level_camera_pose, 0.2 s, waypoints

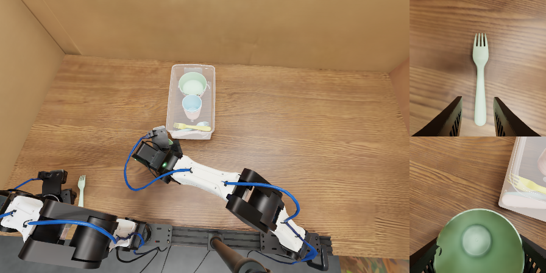R -143 787 277, -18 77 61, 95 -1 30, 75. L -448 783 99, -5 94 34, 99 1 13, 32. Camera 862, 1 92 38, 100 -1 0
R464697319482577561595499530075 L388696275495594534599501513032

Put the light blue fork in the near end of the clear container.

R462681321477574563595504530034 L388696275495594534599501513033
